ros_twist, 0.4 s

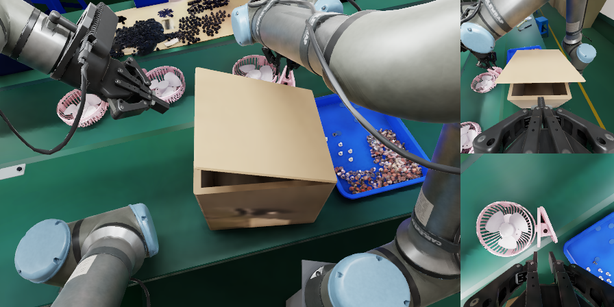R 604 -149 136, 2 1 -100, -24 -97 -1, 26. L 245 82 370, 11 -64 -76, -98 -18 0, 0. Camera -80 -115 761, 51 12 -85, 13 -99 -7

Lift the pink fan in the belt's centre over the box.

right_twist: {linear: {x: 0.009, y: 0.007, z: -0.028}, angular: {x: -0.01, y: 0.01, z: -0.02}}
right_gripper: {position: 0.023}
left_twist: {linear: {x: 0.000, y: 0.000, z: 0.001}, angular: {x: 0.00, y: 0.00, z: 0.00}}
left_gripper: {position: 0.000}
